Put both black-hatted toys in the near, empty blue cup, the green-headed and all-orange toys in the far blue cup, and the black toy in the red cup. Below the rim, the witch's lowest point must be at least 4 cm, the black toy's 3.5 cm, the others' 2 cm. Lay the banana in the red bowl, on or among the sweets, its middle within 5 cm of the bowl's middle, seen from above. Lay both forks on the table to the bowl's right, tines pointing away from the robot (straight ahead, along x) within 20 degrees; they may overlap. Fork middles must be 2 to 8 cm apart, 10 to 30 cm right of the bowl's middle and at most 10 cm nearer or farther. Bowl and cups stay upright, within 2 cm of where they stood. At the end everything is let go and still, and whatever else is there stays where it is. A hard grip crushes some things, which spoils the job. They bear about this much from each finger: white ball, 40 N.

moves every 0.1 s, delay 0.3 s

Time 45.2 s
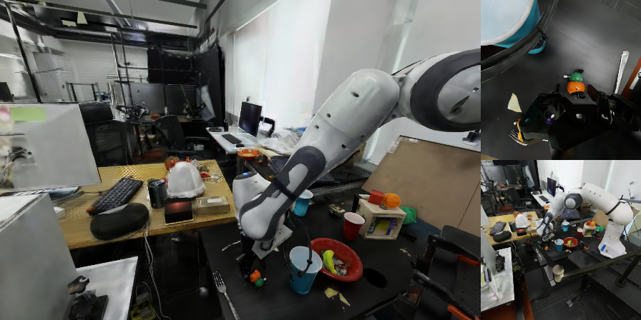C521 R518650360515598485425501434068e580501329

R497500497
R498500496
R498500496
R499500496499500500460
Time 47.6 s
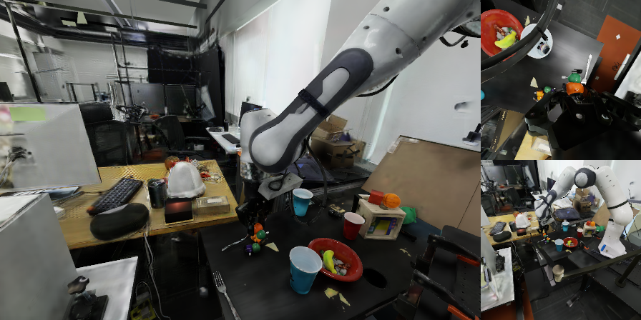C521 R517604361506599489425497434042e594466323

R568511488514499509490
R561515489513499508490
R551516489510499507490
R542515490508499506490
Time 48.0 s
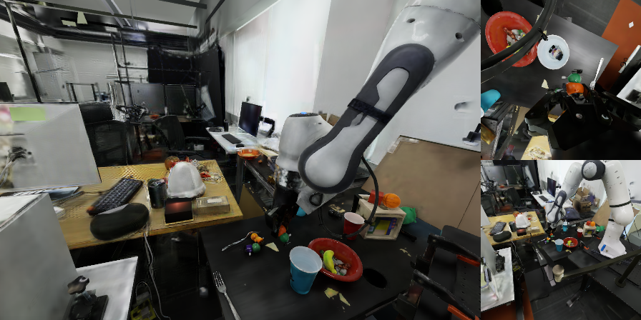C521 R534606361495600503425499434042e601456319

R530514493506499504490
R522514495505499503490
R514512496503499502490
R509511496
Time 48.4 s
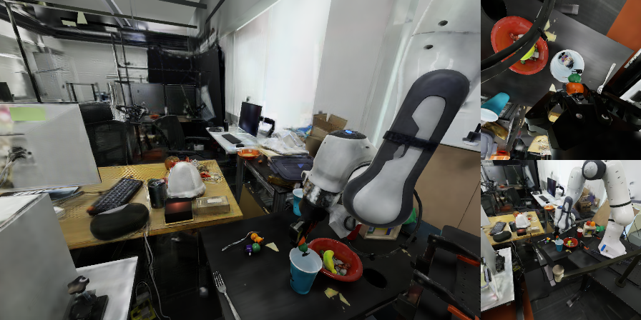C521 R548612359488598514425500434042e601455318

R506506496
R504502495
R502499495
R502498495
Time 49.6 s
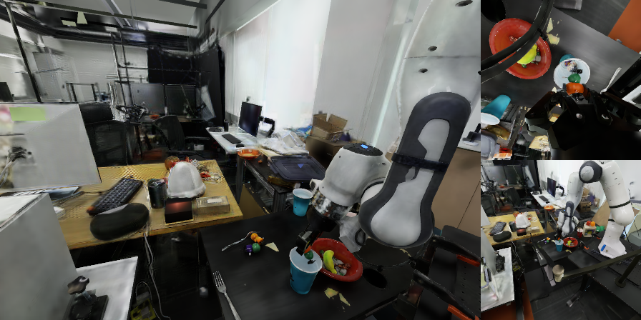C521 R551617358485598517425500434042e598459319

R500497501
R500497501
R500498501
hold
hold
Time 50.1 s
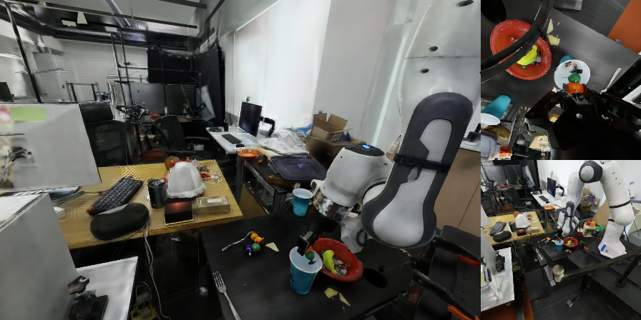C521 R552617357485597517425500434042e598459319

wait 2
R500509499
R500518499
R500525500
R499530500
R496531501
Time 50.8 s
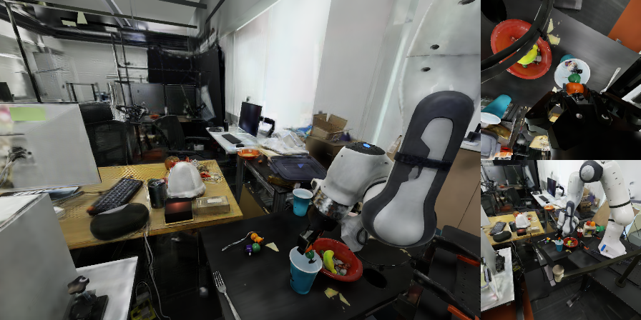C521 R552617358485597517425500434042e598459319

R493529502
R491526503
R491523503
R490518504
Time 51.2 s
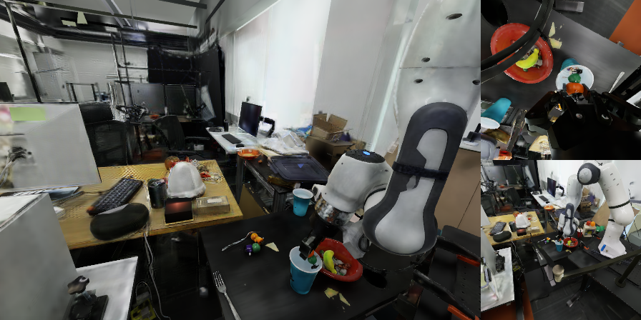C521 R554622357487598517426501433042e596461320

R491514503
R491511503
R492510502
R493509502
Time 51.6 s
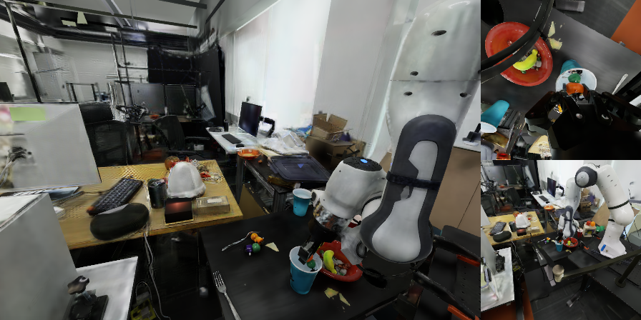C521 R554625357487598517426502433042e593465321

R493510501
R494509502500501501514
R496507502500500501507
R497504501500500500507
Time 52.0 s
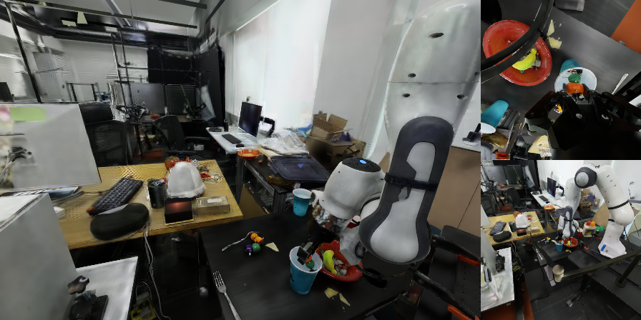C521 R553626357487598517426501433042e593466321

hold
hold
R501498500
R501498499
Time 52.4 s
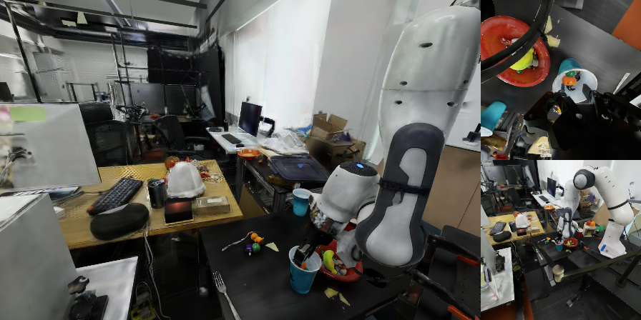C521 R552628358486598517425500434048e591468323

R502498499
R502498499
R502498499
R502498499
R502498499
R502498499
R502498499
R502498499
R502483499
R502468499
R497450505498506498500
R493436511497511497500
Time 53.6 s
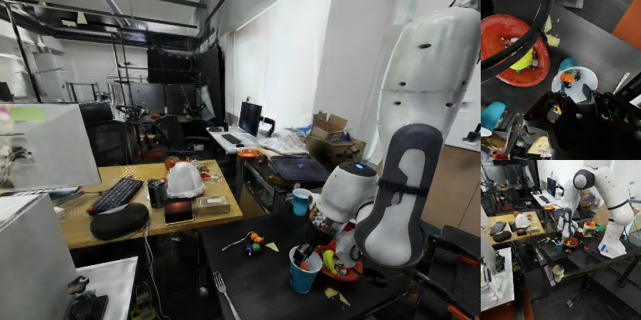C521 R552628358486598517425500434048e592467322

R485441520494522496500
R478452525491531495500
R469472532488539495500
R462490540487544495500
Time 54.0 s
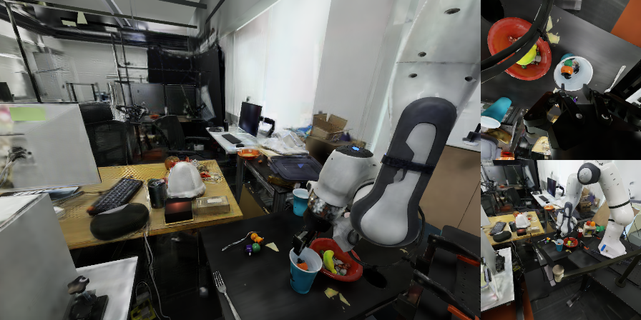C521 R550617361489598516421501438048e597460320

R456512547485548496493
R453529552485550496492
R450547555484551498494
R449559558484551500500
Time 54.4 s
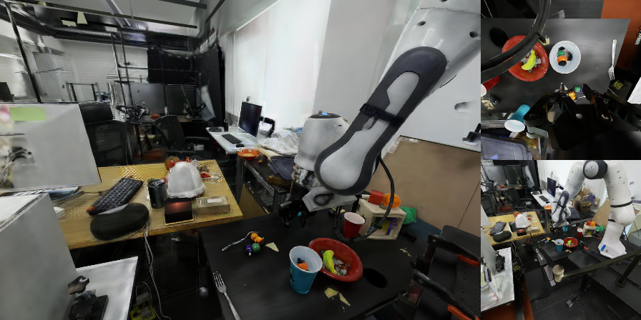C521 R544605369497600505404499472047e602454317

R448565557484551503500
R446566555483550506500
R448560549485545507500
R451553544487541508500
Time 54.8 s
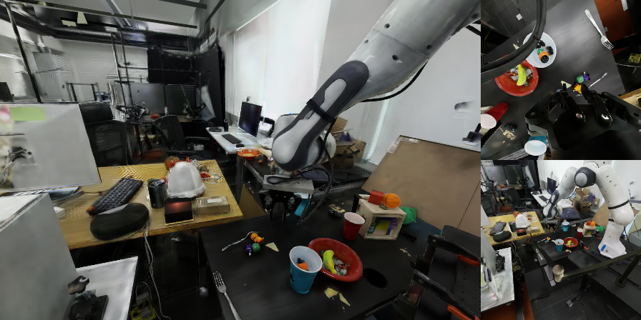C521 R533611383497599490403500523041e594467326

R458544535490533507500
R463536527492527507500
R469529520494521506500
R473524516495517505500
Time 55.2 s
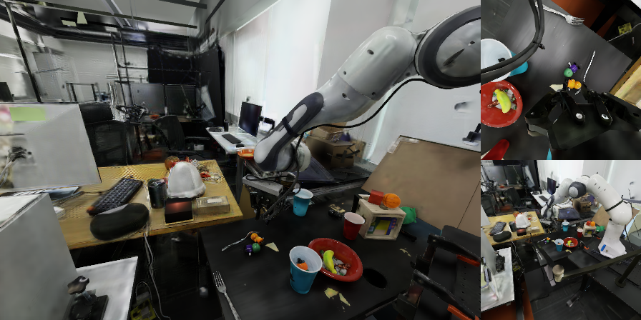C521 R523625397485597481422500563041e590485338

R478520512496513505500
R482517510496511504500
R487515507497508503500
R490512505498506503500
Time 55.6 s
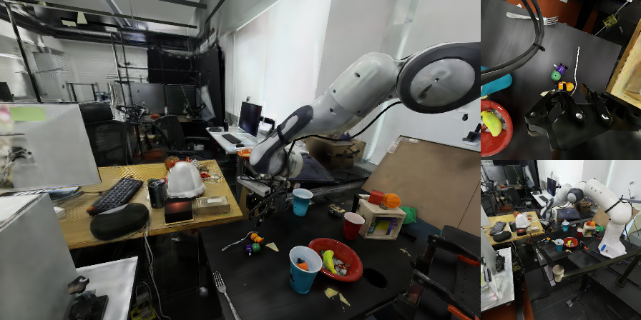C521 R516631402477595481436500577041e589495343

R492511503498504502500
R492510502498503502500
R493510502498503502500
R494510501498503502500
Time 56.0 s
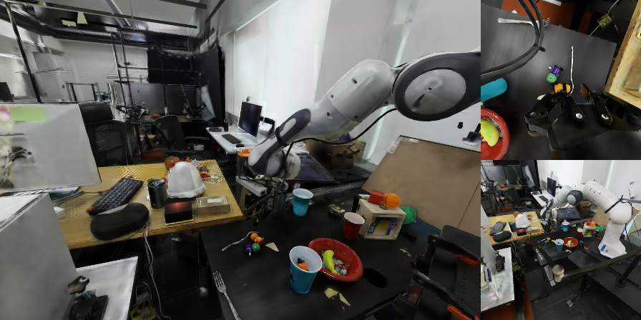C521 R514632404474595481441500580041e589498344

R495510501
R497508501
R498504501
hold
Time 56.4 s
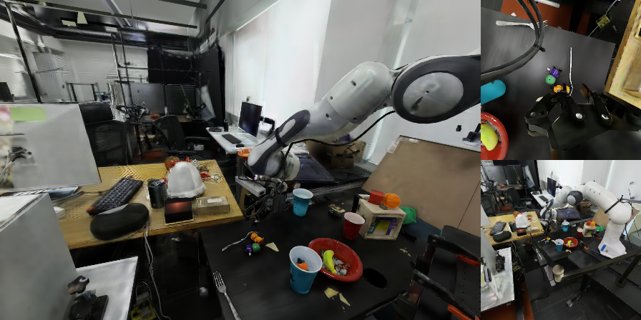C521 R513634404473594480442500582041e589500345

R499498500
R500497500
R501498499
R502499499
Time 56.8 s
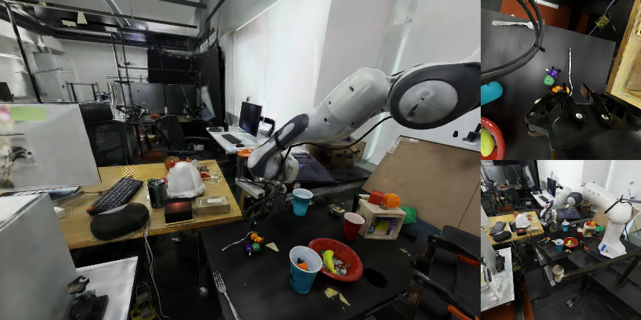C521 R512636405472594480443500582041e589502345

R502499499
R502499499
R502499499
R502499499
R502499499
R499509497
R496520494
R493530493
R490537493
R487537497
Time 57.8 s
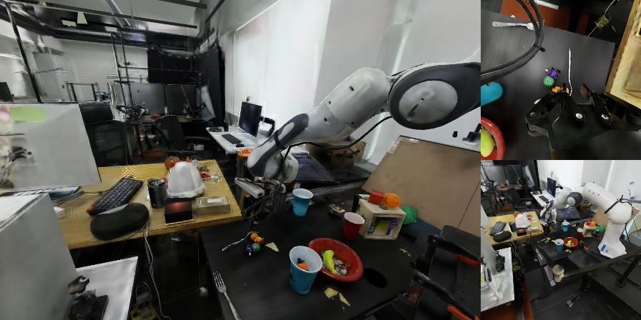C521 R512636404472594479443501582041e589503345

R486534500
R486528503503500501500
R486523504503500501500
R487518504504500501500
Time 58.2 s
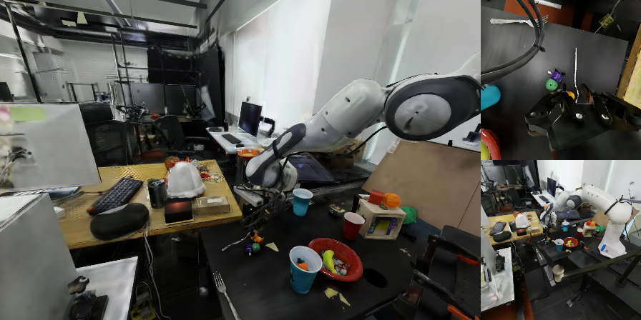C521 R512644401473593477443503582041e588508345

R489515504503500501500
R491512505503500500500
R492509505503501500500
R493507505503500500500
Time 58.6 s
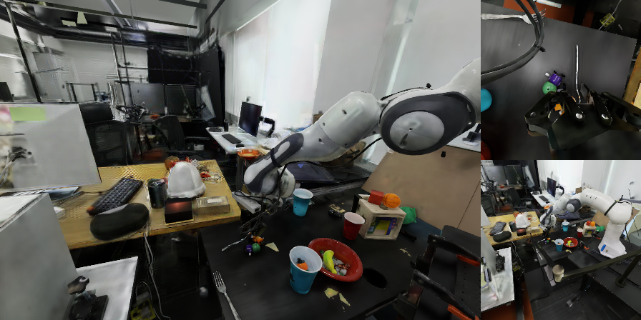C521 R510649400472593477442503582041e588514345

R494506504503500500500
R495505504503500500500
R495505503503500500500
R496505503503500500500
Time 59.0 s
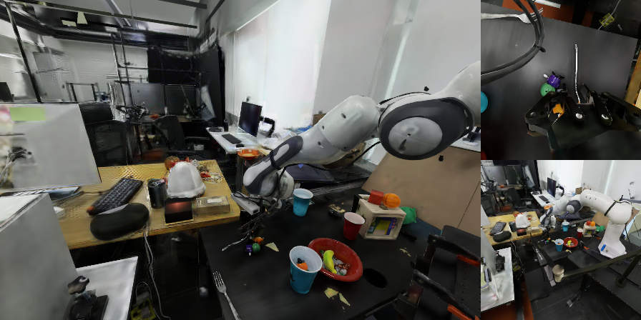C521 R509650400472593477443503582041e588516345

R498505503
R499504502502500499460
R501502502501500499460
R501500502501499499463
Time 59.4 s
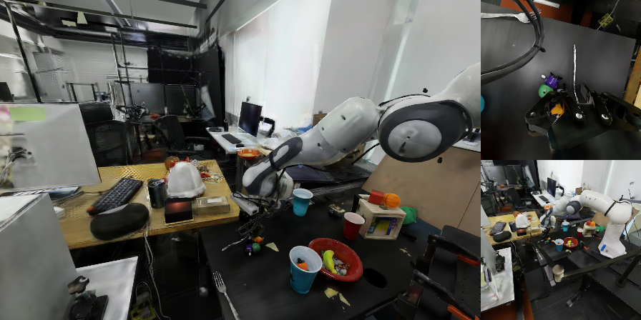C521 R508651401471593478443501582041e588518345

R502499502501499499473
R503499502501499499483
R503499501501500499493
R503499501
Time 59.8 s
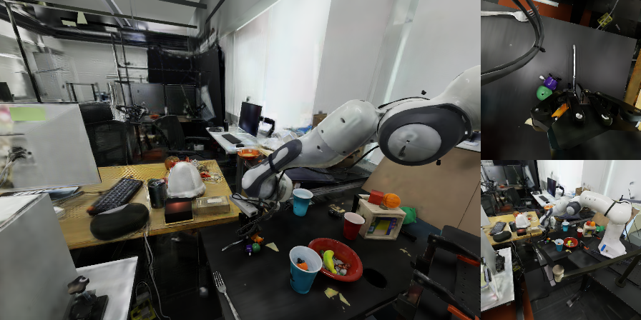C521 R507652401471594479443501582013e588519345

R503499500
R503499499
R502499499
R502499499
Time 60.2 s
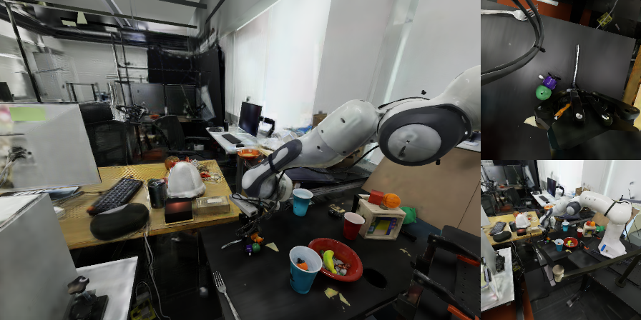C521 R507652401471594480443500582003e588519345

R502499499
R502499499
R502499499
R502499499
R502486504
R502472510
R506448517499497500498
R510428521498494500498
R525416516497487500498
R538411510496480500498
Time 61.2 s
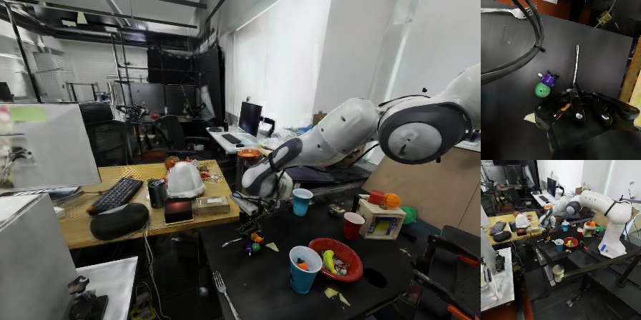C521 R508650404472594482443499582003e588516345

R551413502496473501498
R559416495495470501498
R562419491495468501498
R562420489496467501498
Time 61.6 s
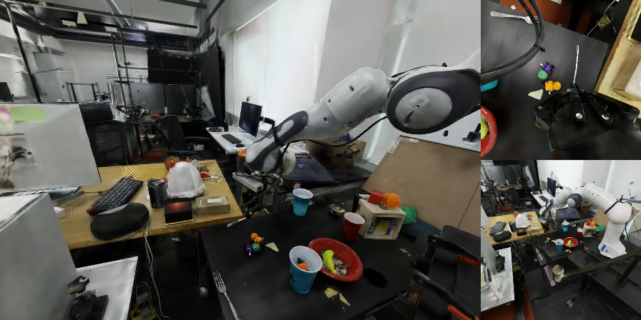C521 R513628412476595481434499576003e590501346

R561421489496466502498
R561422490496465502498
R568431492496461502498
R575441494496457502498
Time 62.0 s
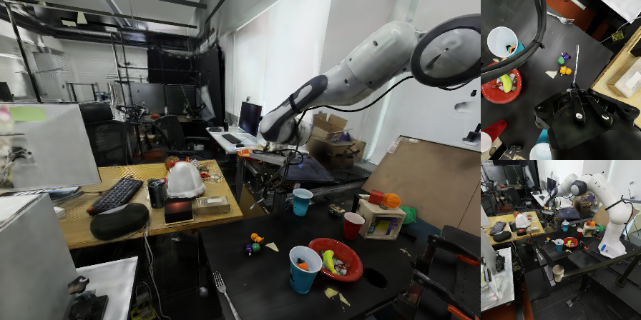C521 R530606414484595473416501554003e598482347

R584460496496453503498
R588476498496450503498
R591487498496448503498
R590493499496448503498
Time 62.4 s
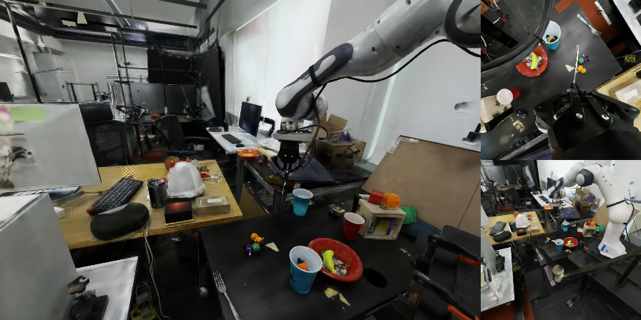C521 R550587414497595468402503519003e607467344

R589495499496447503498
R587496501497447503498
R576515502498453504498
R565534501498459504498
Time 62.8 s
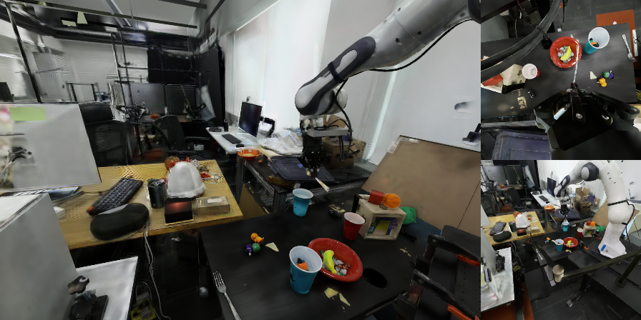C521 R579584415514594468405504470003e615460344

R541557499498471504498
R521574500498482503498
R505585502499489503498
R497593506499493502498
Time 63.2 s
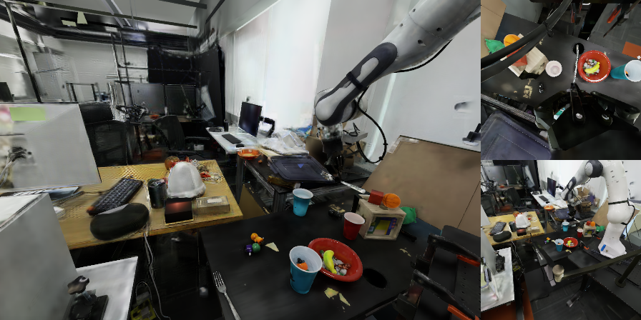C521 R602590416526593475426503433003e620456343

R494595508499495503498
R493595511499496503498
R491585514499498504498
R490575516498499504498
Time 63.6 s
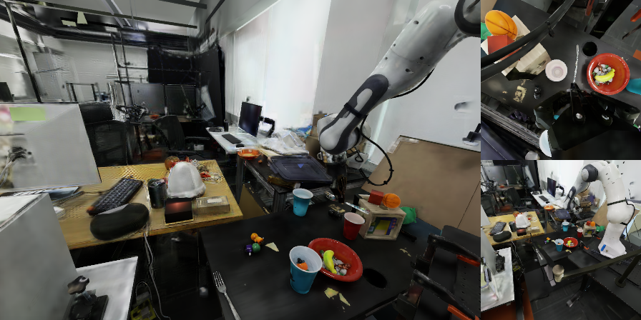C521 R608613413529593478434503425003e617465350

R488560516498500504498
R487549516499500505498
R486538515499500505498
R487531512499501505498
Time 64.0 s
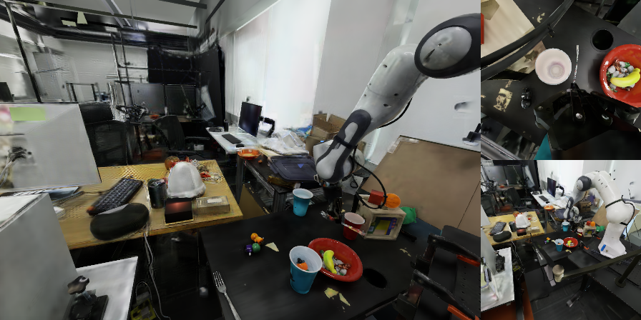C521 R609636412531593479436504424003e612480358

R488525511499501505498
R488522510499501505498
R488517510499501505498
R488513509499501505498
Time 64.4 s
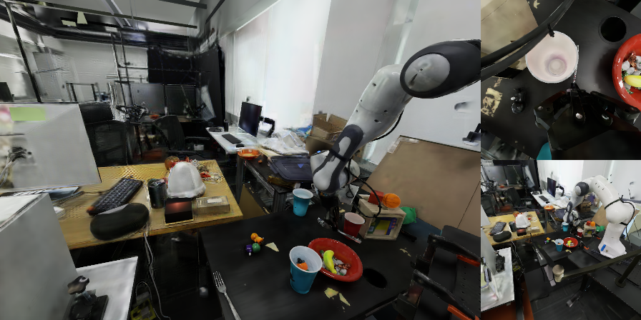C521 R609646413531593479436504423003e610489361

R489509509499501505498
R489508508498501505498
R490507507498501505498
R490507507498501505498
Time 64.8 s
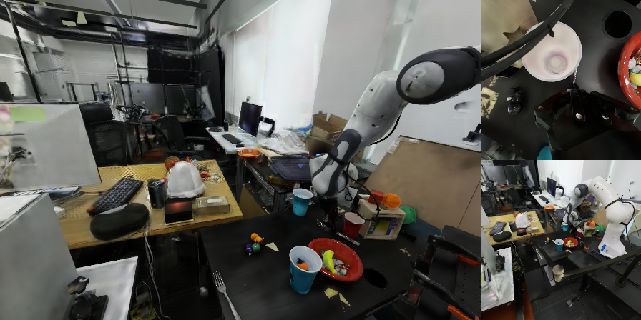C521 R608649414531593479436504423003e610492362

R493507506498501504522
R496505504498500502522
R498503501499500501519
R499501499499499500509
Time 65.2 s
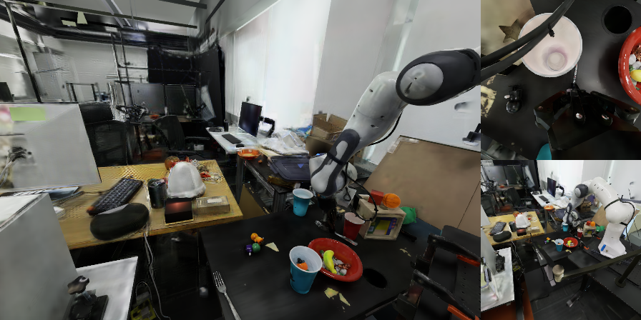C521 R607650415528594479435502424004e611493363

R499499497
R500497497
R501497498
R501497499
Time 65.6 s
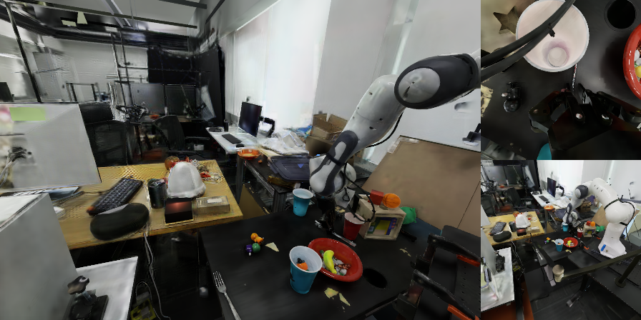C521 R606652416526594478435500424025e611495364

R501497499
R501497500
R501497500
R501497500
R501497500
R501497500
R501497500
R501498499
R502499499
R502499499
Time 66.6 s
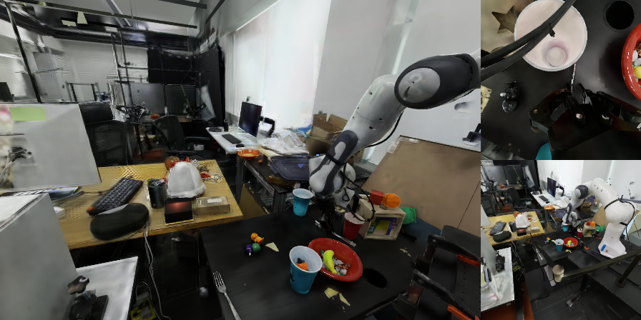C521 R606651416526594477435500424025e611495364

R502500499
R502500498
R501500498
hold
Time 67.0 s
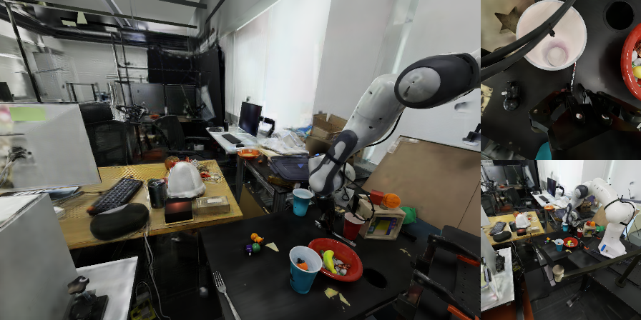C521 R606651416527594478436500423025e611495363

hold
hold
hold
hold
hold
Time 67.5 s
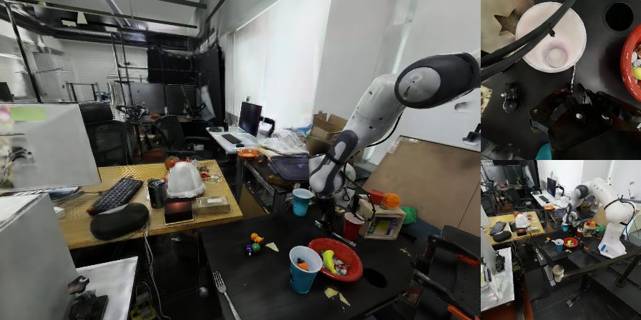C521 R606651415527594477436500423025e611494363

R500487501
R500474501
R483458499501501501500
R466448495501502501500
R443454490501503501500
R427465486501505502500
R417481484501506502500
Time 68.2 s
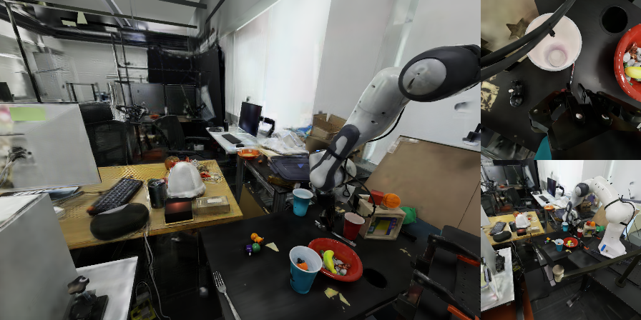C521 R604645417526594479436500423025e611490362

R414493486501506502500
R413502490502507502532
R412507495502507503532
R412511497502507503529
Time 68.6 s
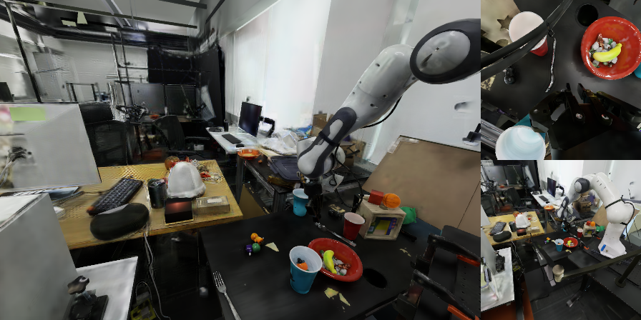C521 R583633413524595480434500425025e606483355

R411513499502507503519
R413515499502508503510
R414515500502508502500
R424516501501507502500
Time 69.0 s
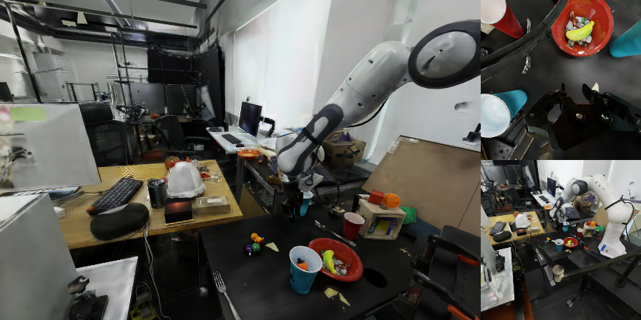C521 R558630409520596482432501427051e599486351

R433516502501506502500
R446517504500505502500
R456516505500505502500
R465515506500505502500
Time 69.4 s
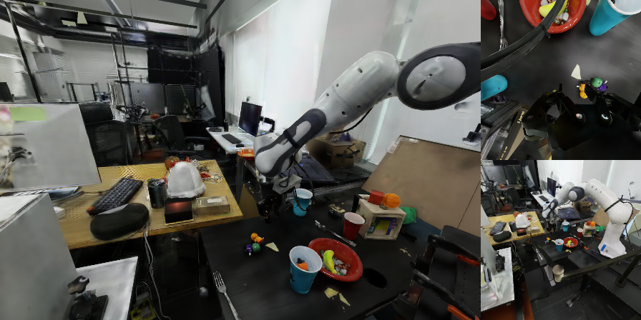C521 R535630406517597484429501430056e593496348

R471514506500505502500
R477513505500505501500
R480511504499504501500
R486510503499504501500
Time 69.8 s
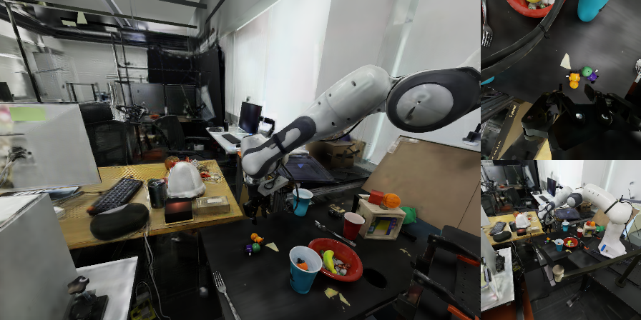C521 R523632406516598485427501431056e590506347

R490510503499503501500
R493510503499504501500
R495509502499504501500
R496508502499503501500
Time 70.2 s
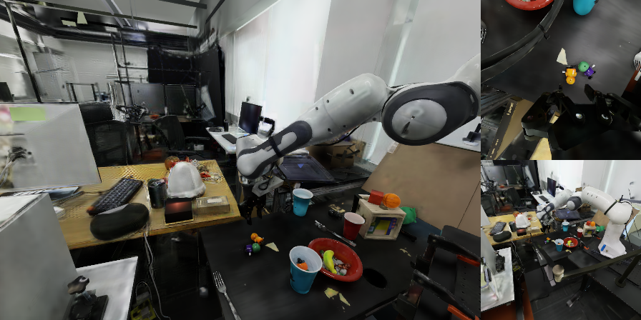C521 R519632406516598485427501432056e589511347

R496508502499503501500
R496506503
R495503505
R495499505
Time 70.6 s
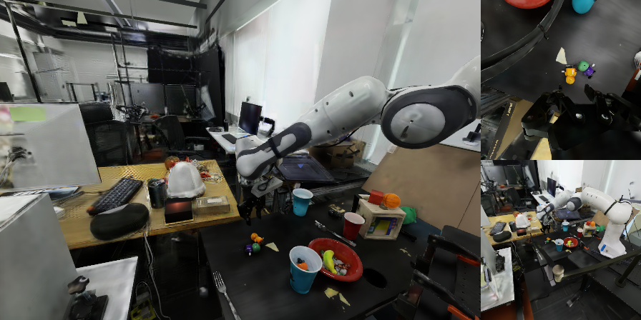C521 R519634406516598485426501433056e589513347

R495496504
R497495502
R498497501
R500499499
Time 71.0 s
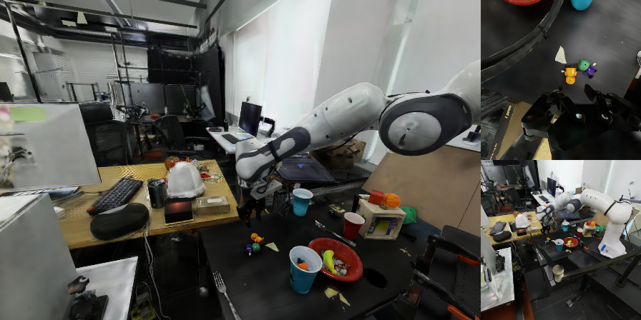C521 R518636407515598484425501434056e589516347

hold
R502501498
R502500499
R502500499
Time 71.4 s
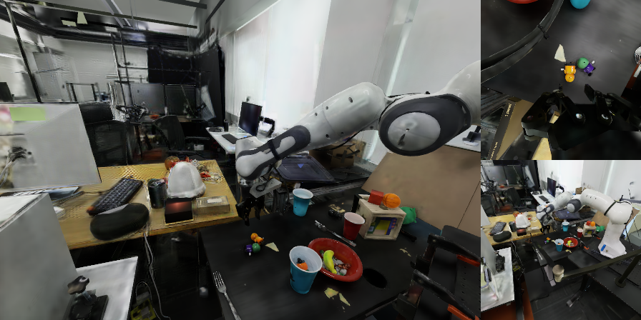C521 R517635407514598484425500434056e590516347

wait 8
R502509499
R504520497
R505530496
R504538495
R502538496
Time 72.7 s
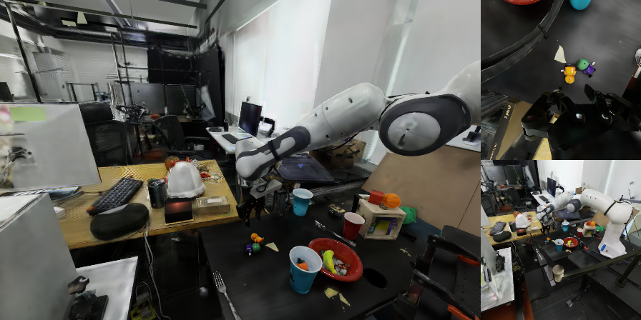C521 R518636407514598483425500434056e590517347

R500535497
R497528500
R495522502
R493518503
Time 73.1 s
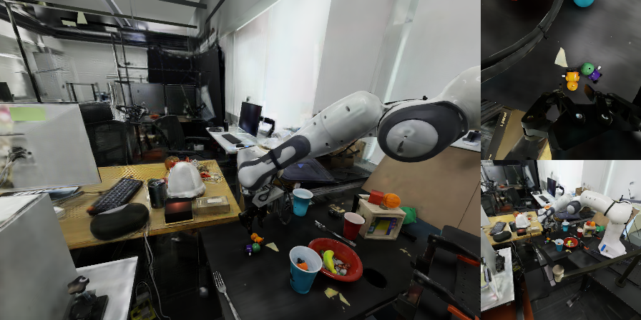C521 R521644404515597483425500434056e590520347

R492516504
R492512504
R492510505
R492508505
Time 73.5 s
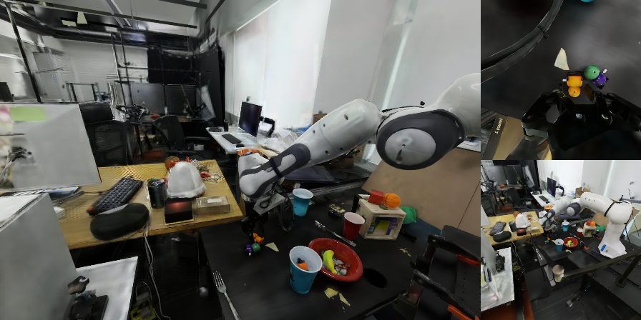C521 R522649403516597483425501434056e590523347

R492506505
R493506504
R494506504
R494506504501500501460
